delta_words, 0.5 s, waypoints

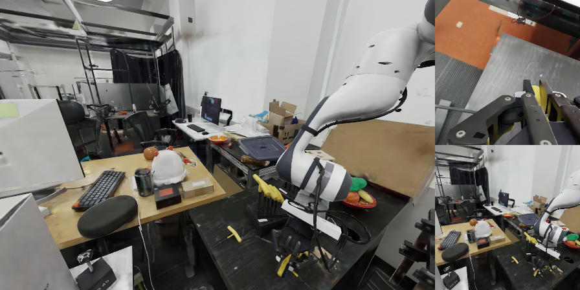R 185 492 294, -51 71 -48, -75 -10 65, 13. Camera 569, 0 36 93, 100 -1 0

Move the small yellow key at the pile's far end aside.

R left 77 down 14 near 52 ccw 28 tipright 4 close 13
